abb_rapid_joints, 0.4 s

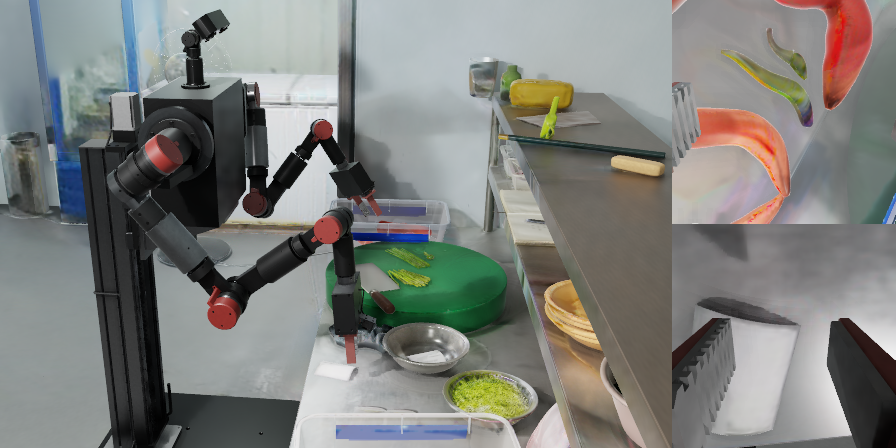R joints 129 -92 -83 -90 -13 122 -11, 405 -342 61, 10 -9 -99, -2 -100 9, 35. L joints -97 -115 92 -140 25 110 -17, 397 396 123, 53 0 -85, 50 -81 32, 70. Camera 527 -1774 875, -10 93 -34, 99 11 0
T_ROB_R: MoveAbsJ [128.7,-92.3,-83.1,-90.4,-13.0,122.1,-10.9], vmax, fine, tool0;
T_ROB_R: g_MoveTo 34.7;
T_ROB_L: MoveAbsJ [-96.5,-115.2,91.6,-139.6,24.7,110.2,-17.2], vmax, fine, tool0;
T_ROB_L: g_MoveTo 70.0;

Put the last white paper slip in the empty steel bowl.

T_ROB_R: MoveAbsJ [125.4,-96.0,-77.1,-88.9,-14.2,121.6,-1.2], vmax, fine, tool0;
T_ROB_R: g_MoveTo 34.4;
